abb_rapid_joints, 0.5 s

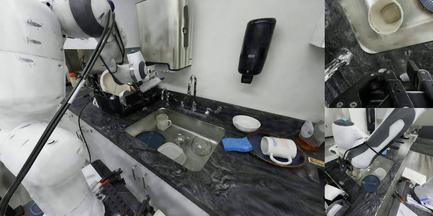R joints 15 19 11 -116 -19 153 -31, 615 286 118, 34 6 -94, -89 34 -29, 27. Camera 23 -374 489, 65 61 -45, 66 -75 -5
MoveAbsJ [14.8,18.9,10.9,-116.4,-18.8,153.5,-31.5], vmax, fine, tool0;
g_MoveTo 27.4;

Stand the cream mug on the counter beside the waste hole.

MoveAbsJ [5.3,25.0,16.3,-116.7,-6.0,153.4,-44.9], vmax, fine, tool0;
g_MoveTo 27.0;
